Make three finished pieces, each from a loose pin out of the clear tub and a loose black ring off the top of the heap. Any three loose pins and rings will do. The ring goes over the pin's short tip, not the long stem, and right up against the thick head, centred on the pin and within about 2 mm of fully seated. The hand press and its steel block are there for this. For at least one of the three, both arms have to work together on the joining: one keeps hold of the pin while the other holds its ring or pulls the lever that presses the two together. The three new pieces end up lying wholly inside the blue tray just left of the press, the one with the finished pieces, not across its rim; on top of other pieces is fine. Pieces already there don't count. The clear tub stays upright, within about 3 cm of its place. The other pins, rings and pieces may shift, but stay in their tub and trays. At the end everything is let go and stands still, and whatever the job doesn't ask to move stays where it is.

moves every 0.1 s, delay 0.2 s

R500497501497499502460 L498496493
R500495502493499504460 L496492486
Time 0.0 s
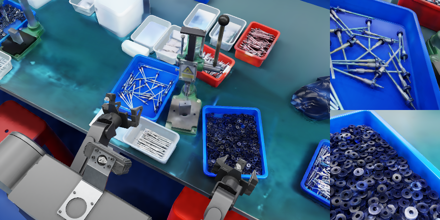C557 R570759366548536580585503447099e518757258 L474756426549532581586470459099e411758321

R502485509488499506460 L497485476501506504500
R504475515484498507463 L498487468499510508500e470495494
R505470522482496507479 L502485473501516513500e462494512
R507474523480496507492 L505485481502521517500
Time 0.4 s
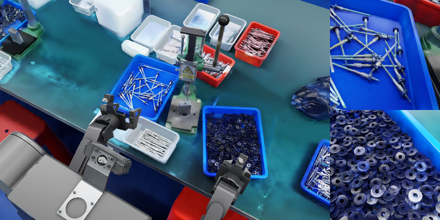C557 R569761367541555572586503448043e521756263 L473753420551535578586471457099e408757320

R508482524480496508500 L509487487502521517500
R508491526478496509500 L512488489502522516500
R508500524476497511500 L516484492502522516500
R507501526476497511500 L514484495503521517500
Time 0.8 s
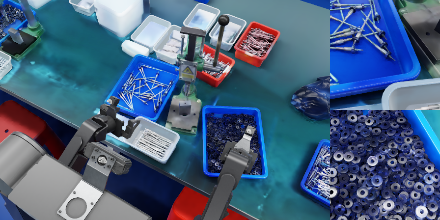C557 R571751375529579554588500453027e538751283 L474752411560551561575489435099e395754328

R522511511467495503500e631379530 L518486493502522515472
R522516512465496506500e583386548 L516489493502522516472
R517523511468498506500e540416552 L516491494502522516460
R522525508474500503500 L515494495501521517460
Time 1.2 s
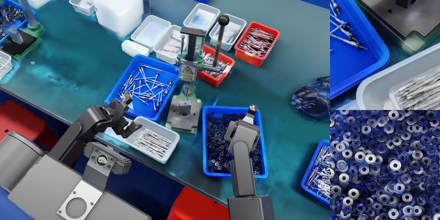C557 R569751386504597525592506462027e574722297 L480747406562568538549504413070e391749349

R513528501483502504500 L515497496500521518462
R505526500490502502500 L515497496501521517482e504467561
R497514501496500502500e500488511 L514498498501521517500e504461562
R497507501e503484508 L509500498502521520500
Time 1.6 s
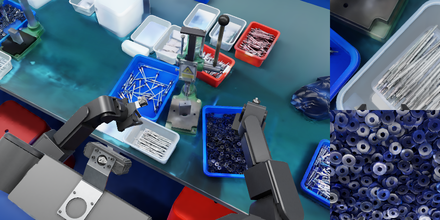C557 R575758389501600502592500462027e582703310 L487745401555581518518510402019e394741369

R505500499499500497500 L513500498501520518500
R506500498 L515501493500521518500e517436564
R504503496e505487502 L507502500503520520500e520428562
R504503496e505483503 L507502501503520520500
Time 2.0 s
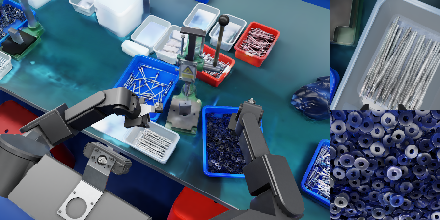C557 R572759390500600501593501463027e582699313 L492745396537593502484509402019e400724391

R507499497499500497500 L510505496501519518500
R502499500 L512506495501518516500e542450528
R499502500 L511505495501513511500e535462519
R499502500e503483506 L509504499503507507500
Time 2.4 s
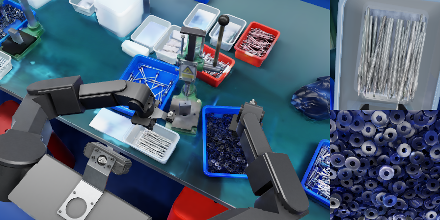C557 R574760389501600500593500462027e583696314 L495746393513599495456501410019e410703407

R499502499e503480507 L504504499501503504500
R505499499499499497500 L502504499e509482506
L501501502e506475508
R498502500 L498498507503500501500
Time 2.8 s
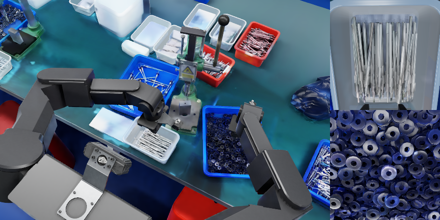C557 R574760389500600500593500462027e583693315 L498747392507600495451499413019e417695411

R498502500e501486506 L498500505
R498502499e501484506 L496502503e502481505
R505498500 L499501502e505474506
R501500500 L497498505503501502500
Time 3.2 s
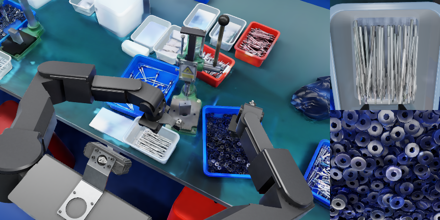C557 R573761389500600500593500462027e584691316 L499748391508600494451499413019e419689413

R499502499 L501498502
R499502499e500492503 L501502498e503490502
Re500493503 L501502499e503490502
R502499500
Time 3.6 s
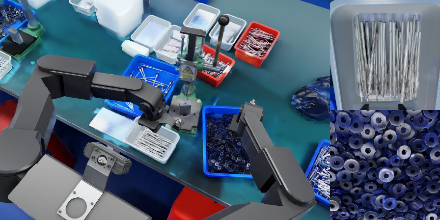C557 R573761389499600500592501462027e584689316 L498747393507600497450500413019e420685414

hold
hold
hold
hold
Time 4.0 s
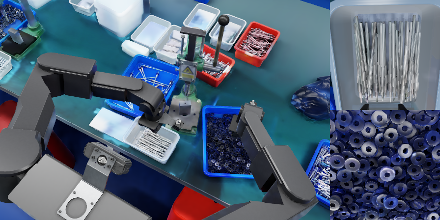C557 R574761389500600500592500462027e584688317 L498747393506600497450500413019e421683414

hold
hold
hold
L498502501500500501494
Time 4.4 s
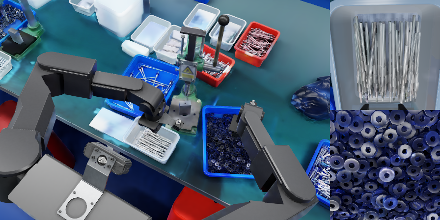C557 R574761389500600500592500462027e584687317 L498747393506600497450500413019e421682414

L496503502501501502494
R500501500 L495505503502501503500e507483503
L496505505502501503500e510478503
Re500492504 L494503508503501504500
Re500490505 L497504504502500503500
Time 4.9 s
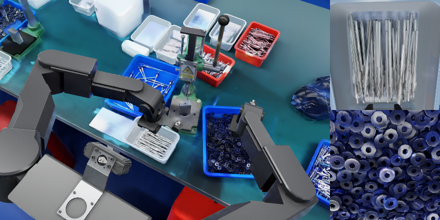C557 R574761389500600500592500462027e584687317 L496749393504600498449500414014e422680414

R504499500 L496507502
R501501501 L497507502e505488501
R500509501500501500494 L497516502e507492501
R501513501500501500494 L496519505
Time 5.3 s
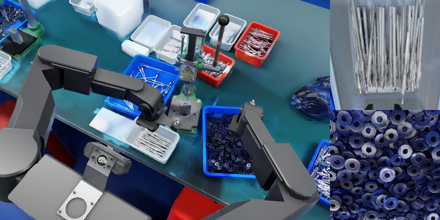C557 R574761389500600500593500462027e584685318 L495751394502600499449500414014e423676415

R499513500 L500517501
R498514500 L499517499
R497511502e495499508 L498519497
R496511503e495499509 L496521495
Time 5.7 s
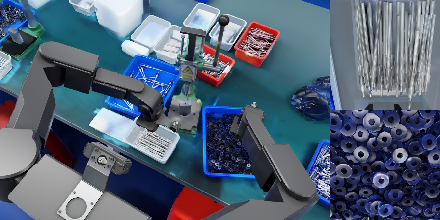C557 R575764389501600501592500461022e584686318 L495754397502600501450502414014e425675415

R495509503 L497518495e506506499
R495505506 L498516496e506504499
R494504505 L498513498
R494503505 L500511499
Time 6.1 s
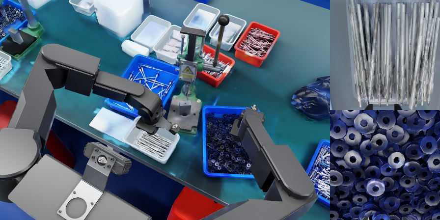C557 R576767388501600500592499460022e583687318 L494759396501600500449500414014e425676415

R494502505 L499512499
R494502504 L499511497
R494502504 L498510495
R493502504 L498509495
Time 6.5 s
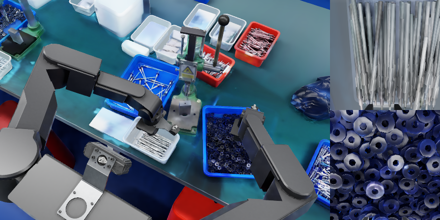C557 R576767389501600500592499460022e583687319 L494760397501600501450502414014e426676415

R494502503 L498508495
R497501501 L498508495
L498508495
L499506496
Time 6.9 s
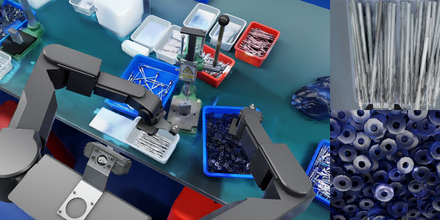C557 R574767389500600500592500461022e582687320 L494761397501600501450501413014e426677415

L500503498
hold
hold
hold
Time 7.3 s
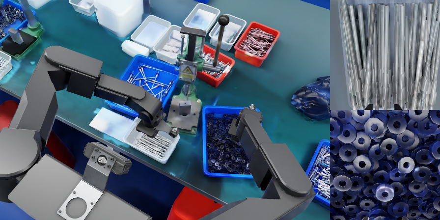C557 R574768389500600500592500461022e582687320 L494763396500600500449500414014e427679414

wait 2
R501505503 L499508499
R502509504 L498515497
R501509503 L497513496
R498511500 L498511498
R498513499 L500508502
R497513498 L499510502
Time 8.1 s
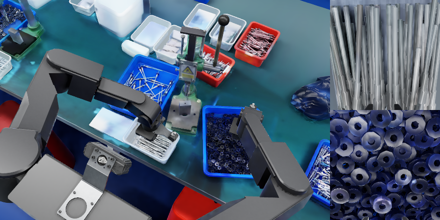C557 R576769391501600501592500461022e581688321 L493767395500600500449500414014e427681414

R497510499 L498509500
R498508499 L499508500
R498508499 L499507501
R497509499 L499506500
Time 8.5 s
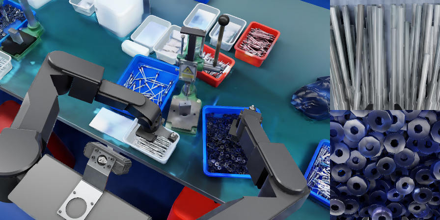C557 R576772391501600501592500461022e580689322 L493771396501600500450501414014e428683414

R497508499 L498507500
R497507499 L499506499
R498506498 L500503500
R497505498 L500503500
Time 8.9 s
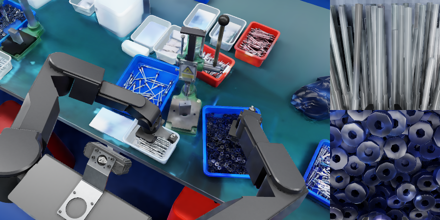C557 R576774392501600501592500461022e580690322 L493772396501600500449501414014e428684414

R497504498 L499503500
R497504498 L499503500
R497504498 L499503500
R497504498 L499503500
R497504498 L499503500
R497503499 L499503500
R497504498499499500478 L499503500500500500486
R497504499499499500478 L499503500500500500486
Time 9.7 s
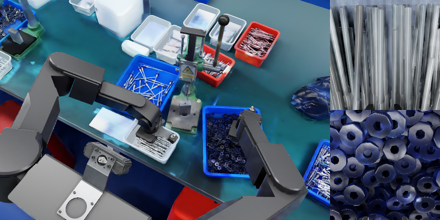C557 R576774392501600501592500461022e580690322 L493772396501600500449501414014e428684414

R499504498499500500487 L498503500499500501494
R499503498499500500487 L498503500499500501494
R499503497499500500487 L498503500500499500494
R499503498 L498503500
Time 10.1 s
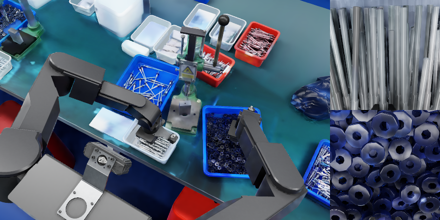C557 R575774392500600501592500461013e579690323 L493772396501600500449501414006e428684414

R499503498 L498503499
R499504498 L498503499
R499503498 L498503499
R499503498 L498503499
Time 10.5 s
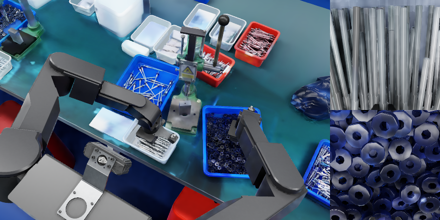C557 R575774392500600501592500461013e580690323 L493772396501600501449501414006e428684414

R499503498 L498503499
R499504498 L498503499
R499504498 L498503499
R499498498 L497497499
R499492497 L497492499
R498477496501500500490 L500476499
R498463496503499500490 L502461499
R498454495510501498490 L512449500499498498494
R500452493515505497490 L521443501499494496494
R489461486519505498490 L527454498497488495494
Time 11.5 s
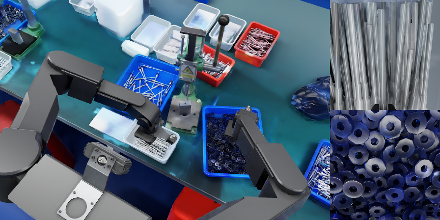C557 R573767389502600503591499458013e583689318 L492764393497600497451496413006e427681414

R483468486523505497490 L528464491494483495494
R477476480523504498490 L530472490493480496494
R477479478522504497490 L530475488492479495494
R478477480523505497490 L530480489491478495494
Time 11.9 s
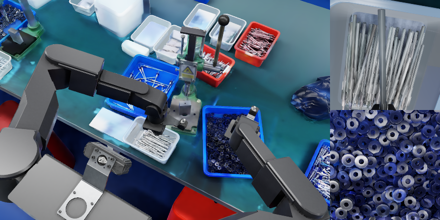C557 R570757385509596527586506450013e589689306 L500753392501600491471492405006e428676415

R477477481523505497490e498535462 L529482487490478495494e512499499
R477479480523506497490e493539463 L529487485490478496494e515503498
R476482479523506499490 L529487488491478497494
R478481479522506498490 L532486488490477496494
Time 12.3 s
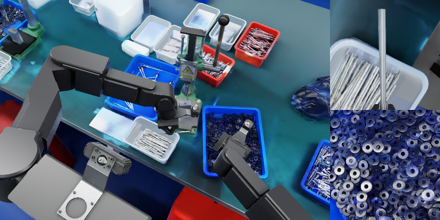C557 R562753378519582553582517445013e588702292 L511746388511597481505480402006e432678414

R481481479522507497490 L531490488490478496494
R477483482523506497490 L532492489490477496494
R473485483523506498490 L532491490489476496494
R471486484523506499490 L532492490489477496494
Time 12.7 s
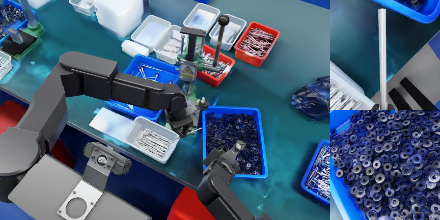C557 R555749369531561573577529443013e581719279 L523743384523594474536467413006e438682412

R474486484522507498490e456543467 L531493490490477496494
R476488484522508498490e452539467 L530494490490478496494
R474492485522508500490 L529494488489479496494
R476493487520508498490 L522495491491484497494e513528485
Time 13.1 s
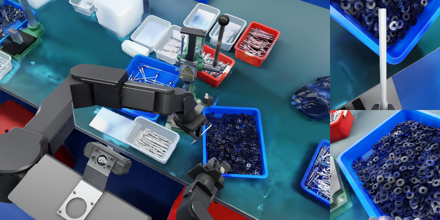C557 R543745362544529585573544448013e563738265 L536741380538588472563454438006e446693408

R479493490520508497490 L515495493494490498494
R481499501514506498490 L507496500497495498494
R487502509508506498490 L503495502
R499497520505503497490 L501496503
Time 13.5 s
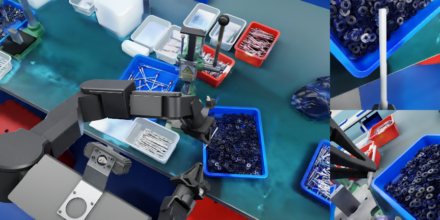C557 R531743357552505585569557455013e547747257 L542741376544585471571447453006e450701404

R507497524 L500497503
R513494520502501497490e504501515 L500497503
R512495515e501501510 L500498502
R509495508
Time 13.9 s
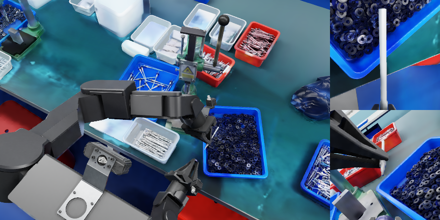C557 R531743363553501585569557456013e541751260 L543740377545585471571447454006e450702404

R508495505
R507494504
R507494504
R507494504
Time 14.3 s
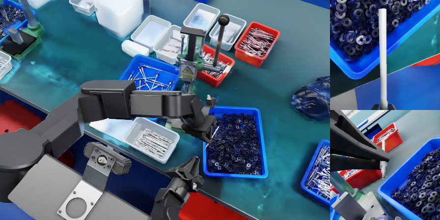C557 R531743365554501584569558456013e541751261 L543740377545584471571446454006e450702404

R507494504
R505495503
R503497502
R502499500
R502499500
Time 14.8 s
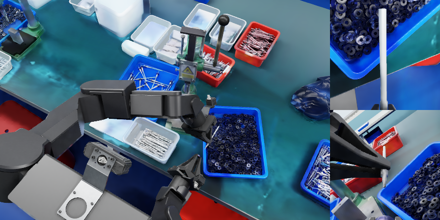C557 R533742365554499584569557456013e542751262 L543740377545584471571446454006e450702404

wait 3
R503497502
R506495503
R510491506
R512490508
R510492507
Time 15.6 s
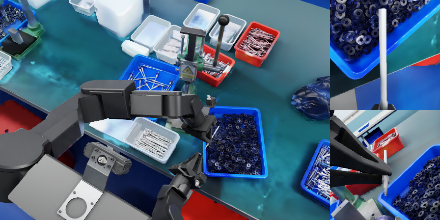C557 R535741367554499584569557456013e543751264 L543740377545584471571446454006e450702404

R507496505
R503501501
hold
R501502498
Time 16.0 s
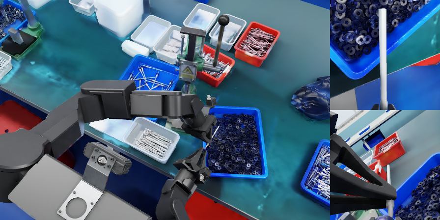C557 R537738370555498584569557456013e544750266 L543740377545584471571446454006e450702404

R501501499
R501502499
hold
hold
hold
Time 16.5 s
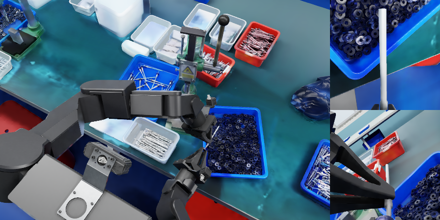C557 R537738370555498584569557456013e545750266 L543740377545584471571446454006e450702404

hold
R500501500
R501502500
R502502502
R503502504
R504501506
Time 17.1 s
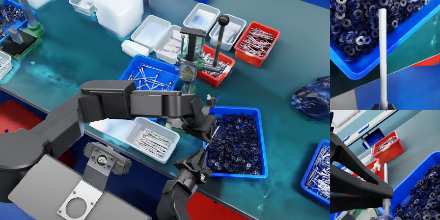C557 R538738370554499584569558456013e545750266 L543740377545584471571446454006e450702404

R506501508
R506500507
R507500508 L499500498
R509500509 L499500496
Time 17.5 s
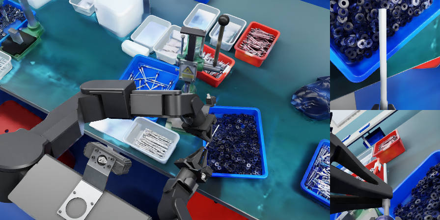C557 R538739371554499584569558457013e546750267 L543740379546584472571446455006e450702404

R500500500500500500490 L499499495
R500500500 L499500493
L499499493
L499499493
